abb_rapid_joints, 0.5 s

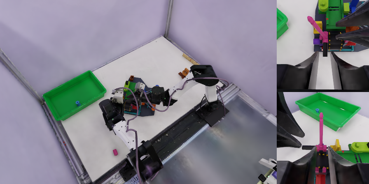R joints 60 111 55 55 18 -2, 317 134 156, 74 67 -4, 67 -75 2, 23. L joints -3 65 38 -9 38 25, 307 200 152, 61 -64 -47, -73 -68 -1, 27. Camera -167 411 1055, 45 -33 -83, -60 -80 0
T_ROB_R: MoveAbsJ [59.8,111.4,55.3,54.6,18.4,-1.9], vmax, fine, tool0;
T_ROB_R: g_MoveTo 23.3;
T_ROB_L: MoveAbsJ [-2.7,64.7,38.1,-9.5,37.8,25.4], vmax, fine, tool0;
T_ROB_L: g_MoveTo 27.2;

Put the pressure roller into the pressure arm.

T_ROB_R: MoveAbsJ [60.1,95.5,48.1,48.8,14.9,-1.4], vmax, fine, tool0;
T_ROB_L: MoveAbsJ [2.6,85.1,62.1,-17.4,18.1,12.2], vmax, fine, tool0;
T_ROB_L: g_MoveTo 34.7;
